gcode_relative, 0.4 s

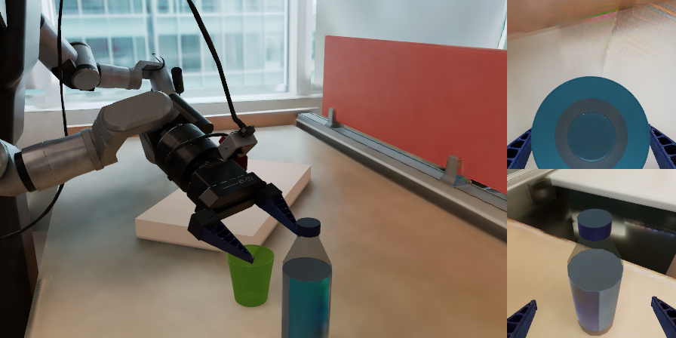R 405 -544 164, 47 -80 -38, -86 -51 0, 103. L 432 641 54, 18 69 -70, 97 -26 0, 98. Camera 195 -1119 467, 29 91 -31, 95 -30 -1

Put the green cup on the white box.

T1 G91 G1 X0.0 Y0.0 Z0.0 A0.0 B0.0 C0.0 S103.4
T2 G91 G1 X-0.6 Y0.0 Z-0.1 A0.1 B-0.1 C0.1 S103.4
